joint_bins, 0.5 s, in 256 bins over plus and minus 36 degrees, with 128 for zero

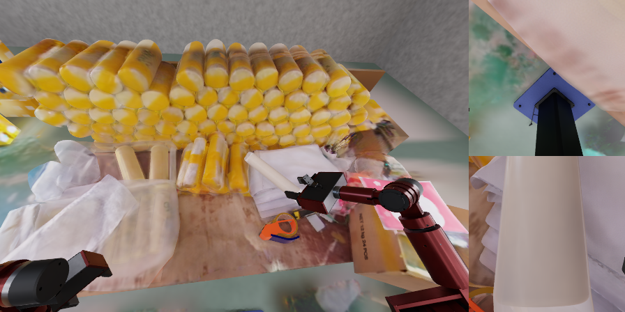R joints 163 -90 62 40 -135 70 -24, 629 -216 192, 50 45 -74, 66 -75 -1, 76. L joints -117 -104 93 -111 16 139 -41, 378 432 121, 0 -1 -100, 68 -73 1, 78. Camera 361 65 740, 61 -9 -79, -6 -100 6

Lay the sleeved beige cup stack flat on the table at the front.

128 119 142 116 115 123 120 239 128 128 128 128 128 128 128 254
